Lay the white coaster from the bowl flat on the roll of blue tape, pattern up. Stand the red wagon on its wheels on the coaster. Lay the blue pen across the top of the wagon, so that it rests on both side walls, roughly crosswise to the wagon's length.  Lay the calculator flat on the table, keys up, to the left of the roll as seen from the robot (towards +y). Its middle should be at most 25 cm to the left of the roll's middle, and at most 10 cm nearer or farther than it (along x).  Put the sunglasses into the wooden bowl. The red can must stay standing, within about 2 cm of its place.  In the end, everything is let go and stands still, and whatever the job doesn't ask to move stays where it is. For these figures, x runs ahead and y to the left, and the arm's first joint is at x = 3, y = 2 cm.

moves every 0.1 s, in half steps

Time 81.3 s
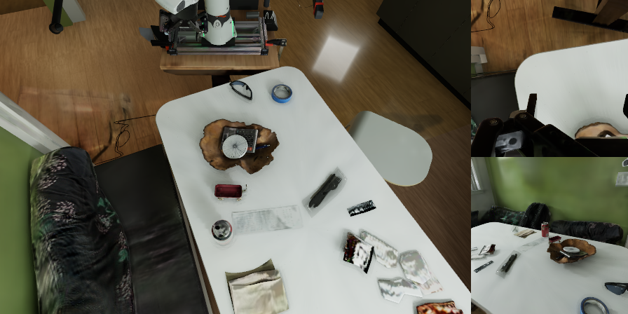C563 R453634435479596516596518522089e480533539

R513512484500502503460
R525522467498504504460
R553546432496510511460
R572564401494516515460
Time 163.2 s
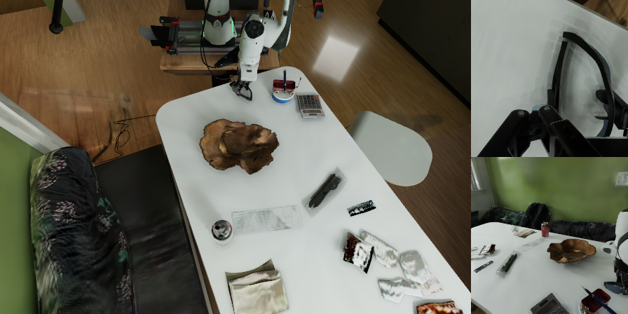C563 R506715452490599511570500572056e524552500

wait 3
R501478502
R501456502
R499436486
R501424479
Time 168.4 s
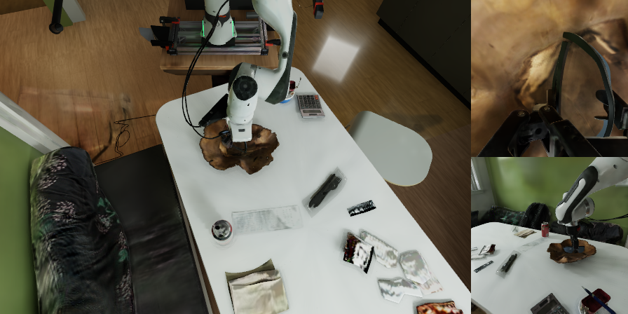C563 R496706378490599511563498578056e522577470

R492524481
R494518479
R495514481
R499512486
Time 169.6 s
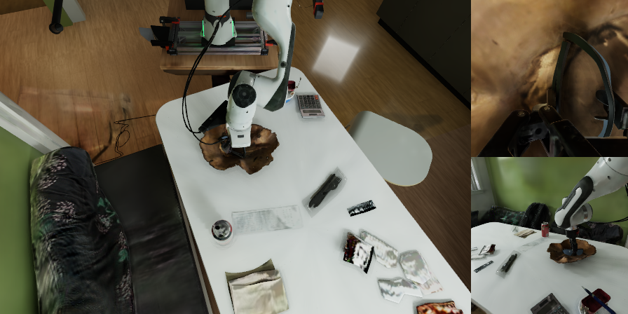C563 R495712375489599510563499578059e523582467

R501498502500500500517
R501498502500500500510
hold
hold
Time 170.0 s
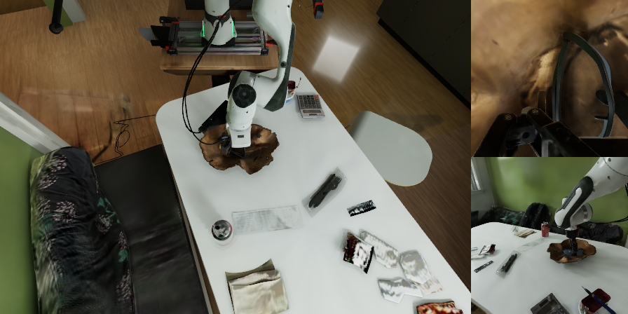C563 R496712375489599510563499578073e523582467

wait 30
R502480499
R503460497
R504430499
R504406505
R500382531
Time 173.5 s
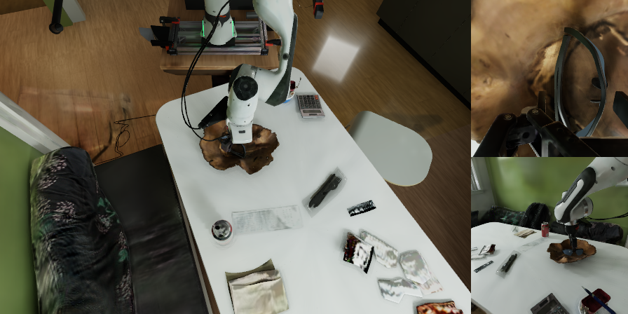C563 R496703373489599508562501579073e523577470

R496368555
R493376570506502501500
R494390579506504501500
R497418569506504501516e490428564
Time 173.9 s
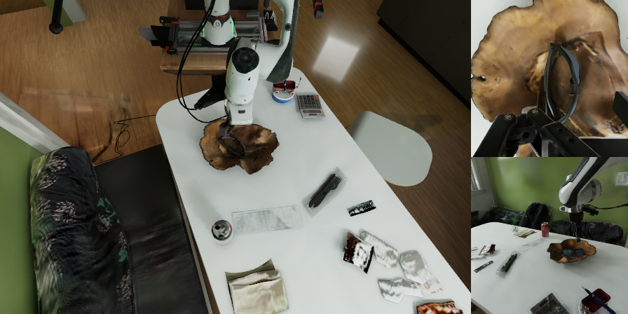C563 R495685380489599507561501579075e522565479

R498442558506504501516e492448550
R497468538506504501514
R496484524505502503500
R493492513505502503500
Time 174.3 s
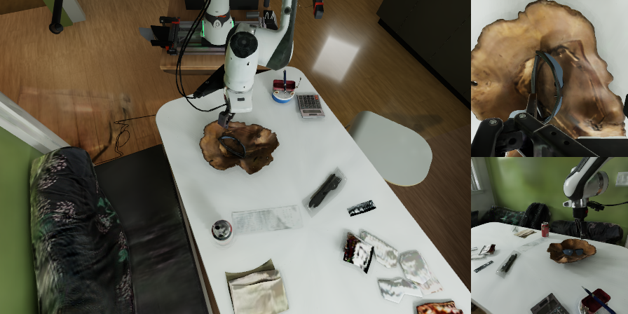C563 R496680385491599508562499579089e520559485

R493494508504502505500
R494492505
R494492502
R497492503
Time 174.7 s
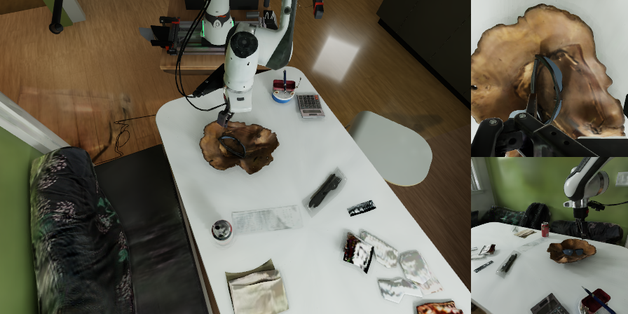C563 R495680386489599509562500578089e521559485

R500494500
R500496497
R502496496
R501498494
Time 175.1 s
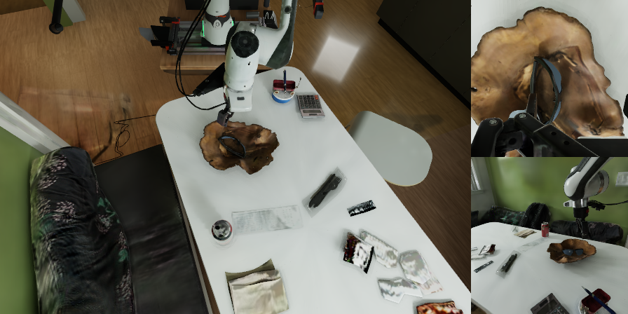C563 R495680386489599510563499578089e520558485

R501498494
hold
hold
hold
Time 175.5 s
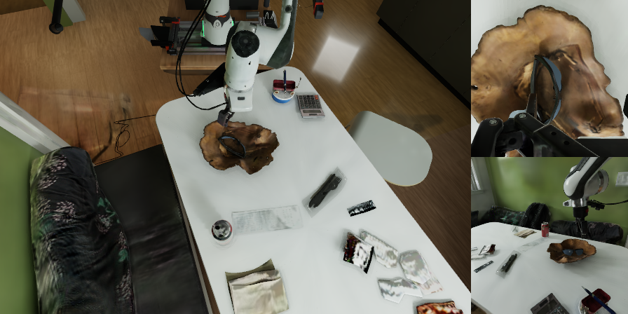C563 R495679386489599510562499578089e520558485

hold
hold
hold
R497502500
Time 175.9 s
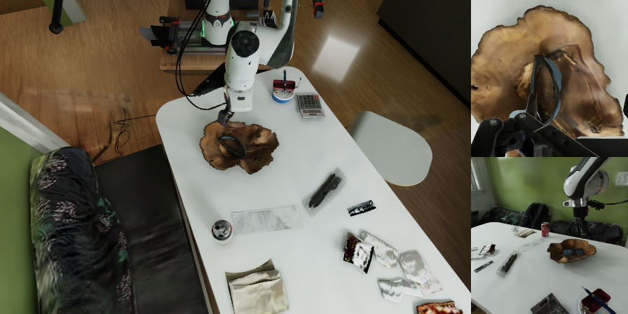C563 R495679386489599510563499578089e520558485

hold
hold
hold
hold
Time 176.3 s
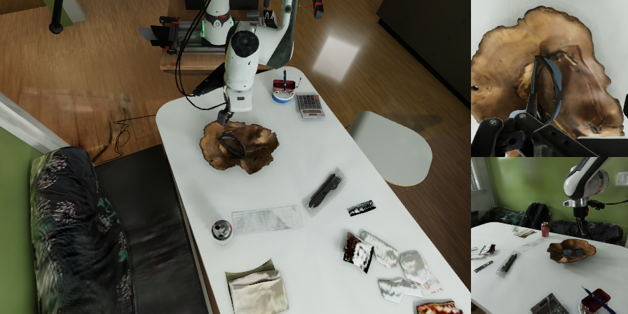C563 R495679386489599510563499578089e520558485

hold
hold
hold
hold
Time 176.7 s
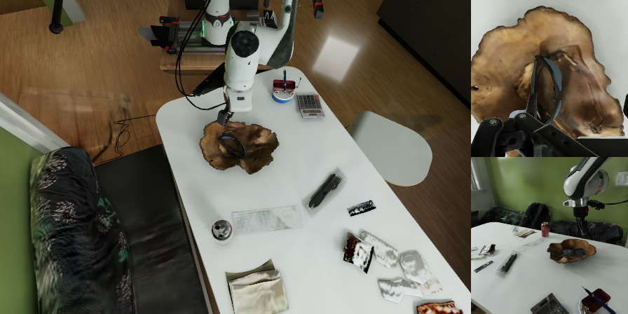C563 R495679386489599510563499578089e520558485

done
